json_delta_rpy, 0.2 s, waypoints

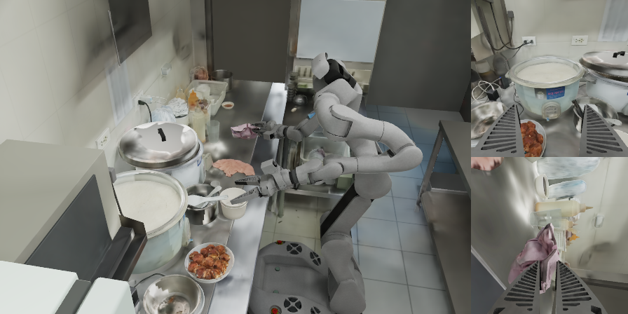R 346 -590 139, 81 -52 -25, 21 -14 97, 29. L 330 267 333, 92 2 -39, 1 -100 -3, 119. Camera 134 1563 1402, 12 -82 -56, -99 -15 0

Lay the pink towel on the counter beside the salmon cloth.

{"right": {"position": {"x": -0.5, "y": 16.1, "z": -23.0}, "rotation": {"roll": 0.5, "pitch": 0.6, "yaw": 0.0}, "grip": 0.21}}
